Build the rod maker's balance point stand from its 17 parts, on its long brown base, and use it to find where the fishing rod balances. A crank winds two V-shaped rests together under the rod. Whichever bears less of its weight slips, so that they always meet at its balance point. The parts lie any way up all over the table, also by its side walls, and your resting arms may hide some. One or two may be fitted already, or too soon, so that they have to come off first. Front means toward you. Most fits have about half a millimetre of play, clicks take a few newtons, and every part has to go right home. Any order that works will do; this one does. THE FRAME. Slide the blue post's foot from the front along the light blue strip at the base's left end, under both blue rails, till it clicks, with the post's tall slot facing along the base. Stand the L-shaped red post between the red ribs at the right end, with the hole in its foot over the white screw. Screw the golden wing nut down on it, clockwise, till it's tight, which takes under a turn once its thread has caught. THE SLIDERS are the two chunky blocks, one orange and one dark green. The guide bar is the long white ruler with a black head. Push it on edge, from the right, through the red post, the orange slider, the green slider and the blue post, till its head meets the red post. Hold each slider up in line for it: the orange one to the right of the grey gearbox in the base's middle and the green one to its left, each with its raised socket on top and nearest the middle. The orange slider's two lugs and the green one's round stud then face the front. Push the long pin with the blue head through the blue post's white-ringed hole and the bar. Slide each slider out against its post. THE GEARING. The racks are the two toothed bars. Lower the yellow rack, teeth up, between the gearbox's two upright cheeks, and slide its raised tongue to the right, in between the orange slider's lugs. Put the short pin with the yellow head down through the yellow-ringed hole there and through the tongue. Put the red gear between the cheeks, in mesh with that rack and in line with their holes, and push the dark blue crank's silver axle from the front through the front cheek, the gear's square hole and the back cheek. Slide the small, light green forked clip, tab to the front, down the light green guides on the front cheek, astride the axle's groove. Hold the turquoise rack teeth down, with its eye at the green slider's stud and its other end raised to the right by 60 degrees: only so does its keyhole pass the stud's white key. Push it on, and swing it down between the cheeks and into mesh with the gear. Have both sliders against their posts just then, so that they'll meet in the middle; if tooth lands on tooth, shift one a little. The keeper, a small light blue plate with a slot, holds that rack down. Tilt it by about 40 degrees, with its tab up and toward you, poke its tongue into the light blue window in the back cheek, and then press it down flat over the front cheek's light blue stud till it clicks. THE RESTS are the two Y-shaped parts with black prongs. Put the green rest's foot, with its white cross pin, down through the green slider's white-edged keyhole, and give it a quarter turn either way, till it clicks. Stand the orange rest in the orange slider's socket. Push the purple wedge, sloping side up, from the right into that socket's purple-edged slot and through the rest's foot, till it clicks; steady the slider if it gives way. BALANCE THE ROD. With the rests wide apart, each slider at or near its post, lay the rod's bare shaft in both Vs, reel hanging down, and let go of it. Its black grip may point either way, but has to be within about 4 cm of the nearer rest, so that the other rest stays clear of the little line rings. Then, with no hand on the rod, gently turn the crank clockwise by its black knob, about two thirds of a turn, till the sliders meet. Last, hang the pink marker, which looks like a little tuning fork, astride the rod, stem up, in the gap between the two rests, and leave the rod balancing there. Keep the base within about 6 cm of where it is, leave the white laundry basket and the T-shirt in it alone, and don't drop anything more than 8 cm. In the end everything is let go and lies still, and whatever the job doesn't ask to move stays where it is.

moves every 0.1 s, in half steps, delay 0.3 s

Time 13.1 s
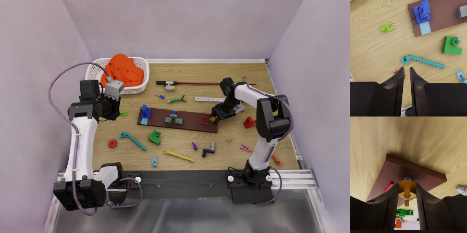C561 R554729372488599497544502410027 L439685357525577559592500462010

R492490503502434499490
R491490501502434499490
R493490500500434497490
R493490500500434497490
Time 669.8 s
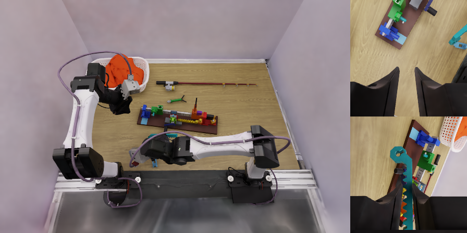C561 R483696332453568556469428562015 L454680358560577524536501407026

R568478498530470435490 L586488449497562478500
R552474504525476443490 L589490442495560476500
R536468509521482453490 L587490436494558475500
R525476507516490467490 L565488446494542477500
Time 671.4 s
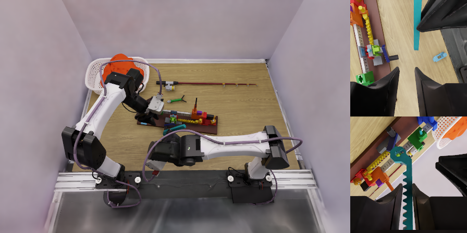C561 R496685333469573561428440534015 L483683343572565475467500406026

R497496500 L510496473487502492500
L507494475487500492500
L507494475487500492500
L507496475488500494500
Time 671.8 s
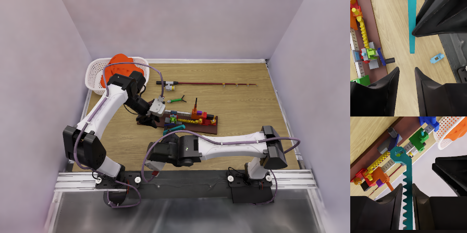C561 R495686333469573561427441534015 L484685341571564472465498406026

L507496475488500494500
L505494477489500495500
L504492482492500496500
L501492484493500497500
L499494488
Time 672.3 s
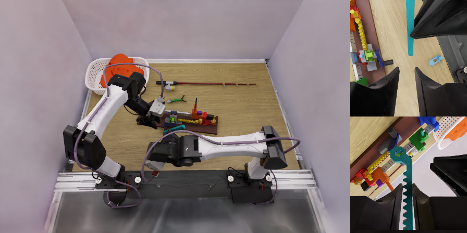C561 R495686333469573561427441534015 L485685340573562470465496406026

L496496491
L497498495
hold
hold
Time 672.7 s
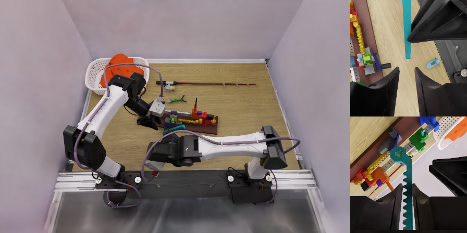C561 R495686333469573561427441534015 L486684338574560469465494407026

hold
hold
hold
hold
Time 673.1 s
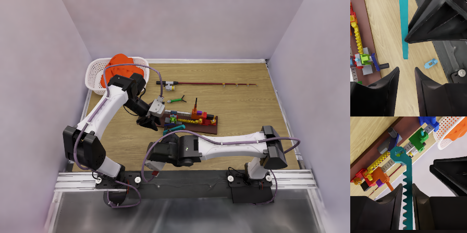C561 R495686333469573561427441534015 L485684338573560468465494407026

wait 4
L506512501
L513520501503502500500
L519532499
L522534499503504498500
L520530503505502497500
L519524506507500495500
L517520507507500495500
L518518504505500497500
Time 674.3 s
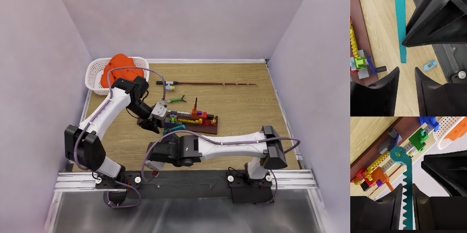C561 R495686333469573561427441534015 L487689336572560466463492407026

L516512506505500497500
L515514504
L514514502
L513512501
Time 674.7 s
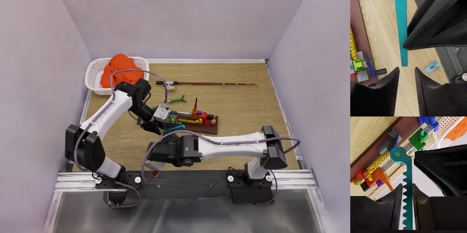C561 R495686333469573561427441534015 L489691336572560466463493408026

L510508503
L509502506
L506502505
L506502505
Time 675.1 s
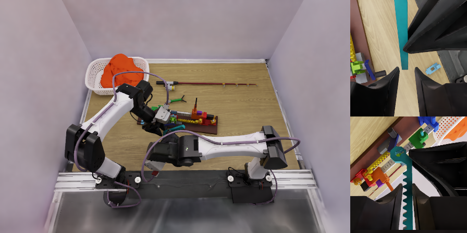C561 R495686333469573561427441534015 L490693336572560466463493407026

L505502504
L506500501
L504500499
hold
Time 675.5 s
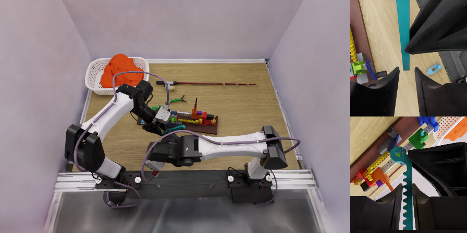C561 R495686333469573561427441534015 L490693336573560467463494407026

hold
hold
hold
hold
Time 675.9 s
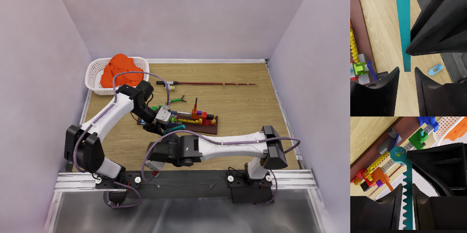C561 R495686333469573561427441534015 L491693336573560468463495407026

L500500500500500500473
L500500500500500500473
L500500500500500500484
L500500500500500500491
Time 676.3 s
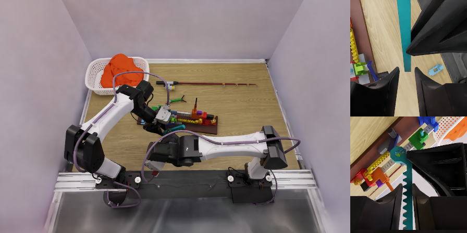C561 R495686333469573561427441534015 L491693336573560468463495407016

L500500500500500500491
L500500500500500500491
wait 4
R500502500500500500518
R500502500500500500518
R500502500500500500516
hold
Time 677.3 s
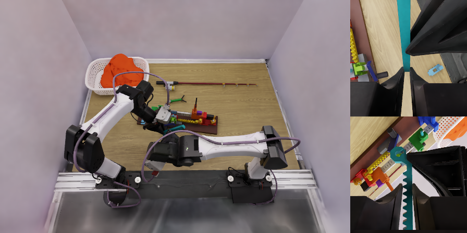C561 R495686333469573561427441534015 L491693336573560467463495407009

hold
hold
hold
R502494486
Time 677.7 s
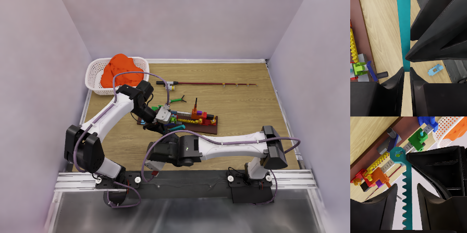C561 R495686333469573561428440534032 L491693336573560467463495407009

R503486473
R502484454495504506500
R501488443488508511500
R502512452480516520500
R504532465473522524500
R500550476466526529500 L489496513502498499491
R497560478463526534500 L477490523500496497491
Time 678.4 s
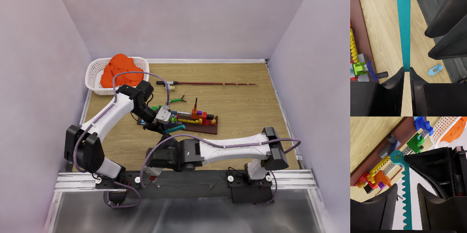C561 R493683326464573558432437537032 L491693336573560467463495407009

R492558481463522534500 L461504545501490494491
R487554485466520532500 L450516560501486492491
R483544490469518529500 L450528568502486489491
R484542494471518528500 L453538565504488488491
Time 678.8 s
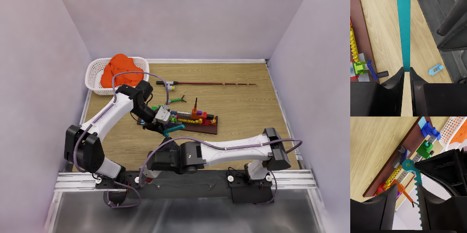C561 R493689321459576551447435554032 L489693338574559469465495406009

R487542495473518527500 L454546560505488487491
R488540496473516527500 L453554558505486487491
R488532496478512521500 L462546549506490488491
R488532496476512522500 L467544558506490488491
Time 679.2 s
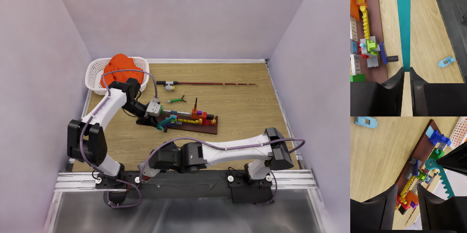C561 R491695319452576544460436566032 L481698348580556478475497403009

R485534496473514524500 L470544565509492489491
R489538495471514525500 L469548571507490490491
R487540495468516530500 L477542571509492491491
R483540493464518536500 L487530571510496493491
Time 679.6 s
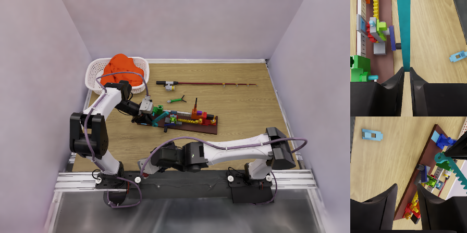C561 R490698318447575540470439574032 L475704354583553484481499402009

R479540491459518539500 L495512555511500495491
R476538490457518543500 L497500541509500496491
R475534489455516544500 L496496525508500497491
R476528487455514547500 L496496518
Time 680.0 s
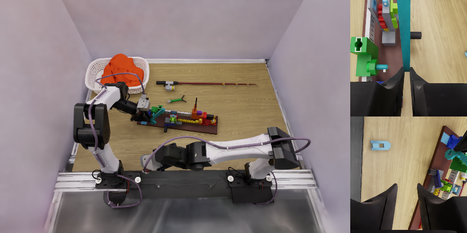C561 R489704317440573533485449585032 L473712363585550487485500401009

R477520485455512547500 L494496519
R478516483453512548500 L493496517
R480512482455510547500 L493498515
R483508483458508545500 L497500507
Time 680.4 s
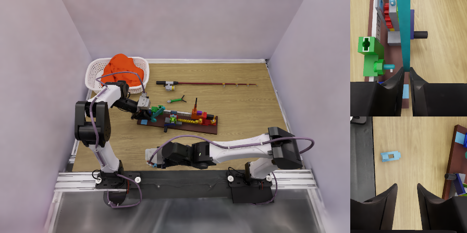C561 R488710316430567525500466594032 L473712364586550488485502401009

R485502486465504537500
R485500489472502533500
R489500491475502527500
R493508490479502525500
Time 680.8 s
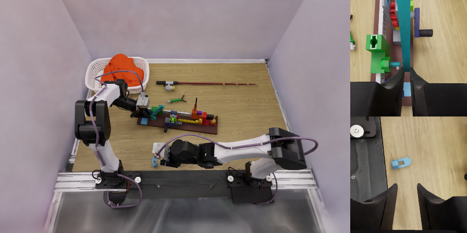C561 R488714314420558517511485598032 L472711367586550489485504401009

R495508493484500519500 L499500496
R496502498489500513500 L499500496
R494498502494500509500
R497500502496500505500
